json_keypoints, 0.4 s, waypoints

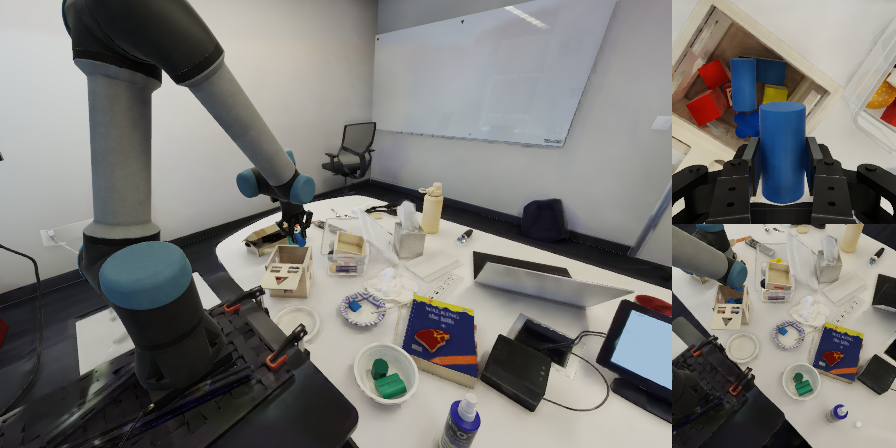R 443 195 212, 8 -5 -100, 97 -23 9, 27. Camera -24 -466 663, 63 63 -45, 70 -71 -2
{"arm": {"points": [433.1, 201.0, 331.8, 420.3, 200.5, 210.2, 465.9, 189.5, 214.6]}}

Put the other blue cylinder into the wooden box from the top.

{"arm": {"points": [416.7, 223.9, 344.8, 421.9, 222.9, 224.5, 441.5, 217.7, 227.1]}}
